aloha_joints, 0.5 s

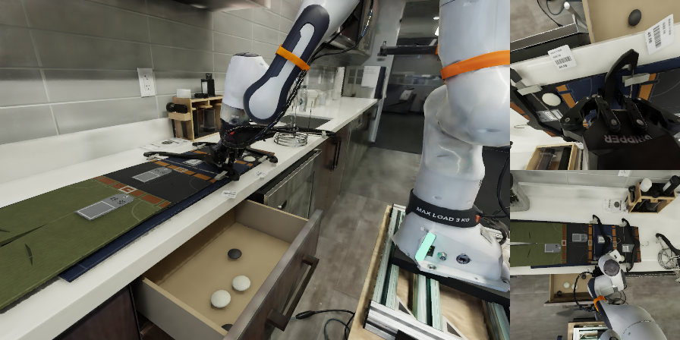R joints 18 12 -10 -136 -12 164 29, 564 77 227, 25 -5 -97, 18 98 0, 36. Camera 80 649 523, 50 -78 -37, -83 -55 3
[0.314, 0.212, -0.173, -2.380, -0.210, 2.854, 0.504, 0.41]

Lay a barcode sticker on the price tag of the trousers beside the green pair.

[0.321, 0.030, -0.172, -2.401, -0.211, 2.689, 0.489, 0.41]
